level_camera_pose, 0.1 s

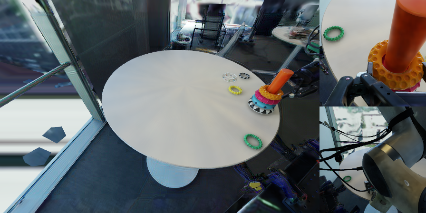R 494 367 440, -81 58 -13, -17 0 99, 75. Camera 462, 0 72 69, 100 0 0
R623592360419558487483500599075

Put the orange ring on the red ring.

R624592360419557486483500599061
